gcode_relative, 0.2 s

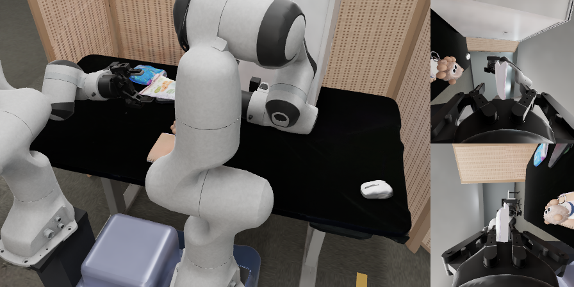R 380 -62 288, -1 100 2, 0 2 -100, 25. L 376 113 272, 2 -97 23, -1 23 97, 85. Camera -483 -463 936, 69 28 -66, 38 -93 0

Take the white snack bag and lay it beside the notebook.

T1 G91 G1 X4.7 Y-25.6 Z-2.1 A-0.8 B0.0 C0.4 S24.5
T2 G91 G1 X0.1 Y27.2 Z0.7 A0.0 B0.0 C0.0 S85.0
